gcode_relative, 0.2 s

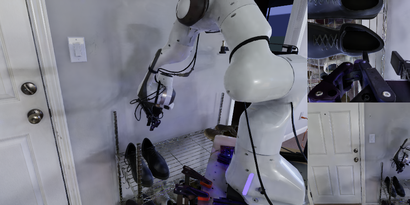R 503 -340 -29, 28 -4 -96, 74 -62 25, 40. Camera 86 527 471, 39 -86 -34, -91 -41 0

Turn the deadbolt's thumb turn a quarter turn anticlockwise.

G91 G1 X-0.3 Y0.2 Z0.0 A0.0 B0.0 C0.0 S39.9
